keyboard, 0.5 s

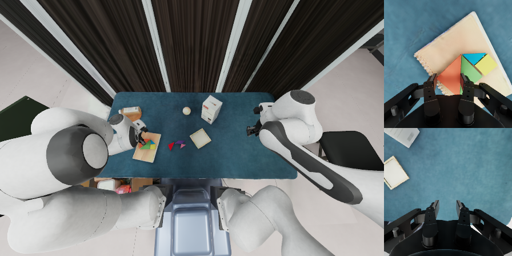R 346 634 243, 0 100 0, 100 0 3, 36. L -357 840 268, 0 100 -1, 73 -1 -68, 46. Camera 879, 0 92 40, 100 0 0

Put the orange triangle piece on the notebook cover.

L> x40
